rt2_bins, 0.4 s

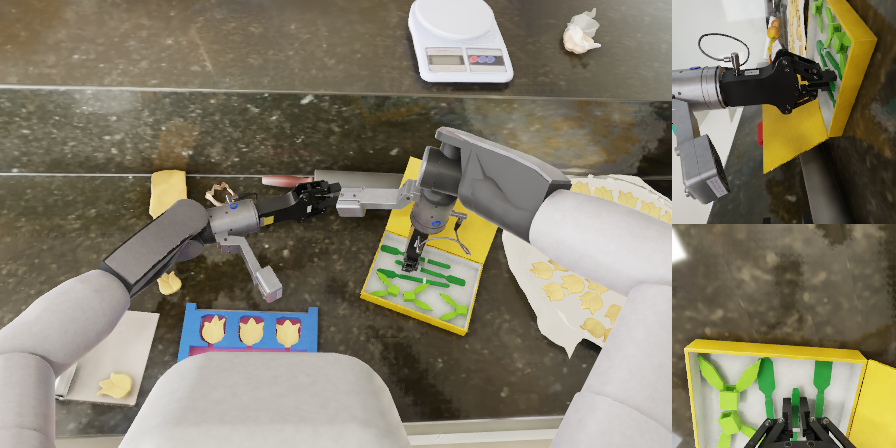R 475 -222 14, 0 0 -100, 94 -34 0, 6. L 572 -87 86, 31 -95 0, 5 2 -100, 30. Camera -7 11 846, 56 -11 -82, -6 -99 9

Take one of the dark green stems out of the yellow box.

0 128 132 160 129 127 141 255 128 128 128 128 128 128 147
